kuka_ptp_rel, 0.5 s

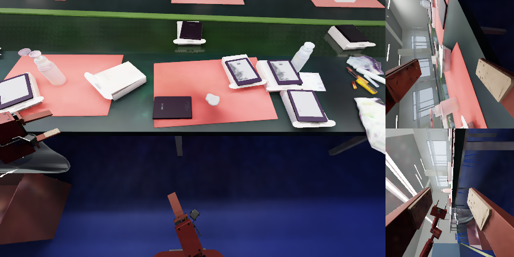R joints 134 -95 -152 -67 70 -41 27, 468 39 15, 91 41 0, 0 0 -100, 48. L joints 20 31 -34 -78 18 -27 16, 697 436 88, 68 -65 -34, -25 23 -94, 74. Base. Head 0 60. Camera 402 -2 560, 50 -4 -87, -3 -100 3

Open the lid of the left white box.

R: GRIP(45.7)
SET_base({forward 15.8, left -1.7, turn_left 0.00})
